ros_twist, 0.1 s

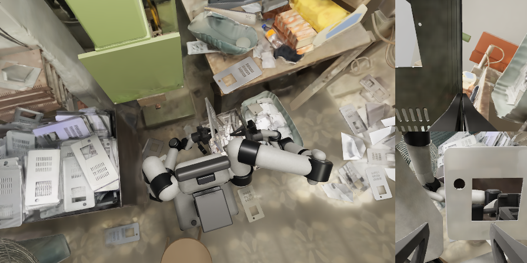R 133 -191 198, 11 98 -13, 93 -15 -35, 61. L 228 -143 80, -2 -95 32, -37 -29 -88, 2. Camera -88 42 1302, 27 -7 -96, -26 -97 0

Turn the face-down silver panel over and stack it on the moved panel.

right_twist: {linear: {x: 0.006, y: 0.091, z: -0.029}, angular: {x: -0.03, y: 0.03, z: 0.02}}
right_gripper: {position: 0.062}
left_twist: {linear: {x: -0.001, y: 0.000, z: 0.005}, angular: {x: 0.01, y: -0.03, z: 0.00}}
left_gripper: {position: 0.000}
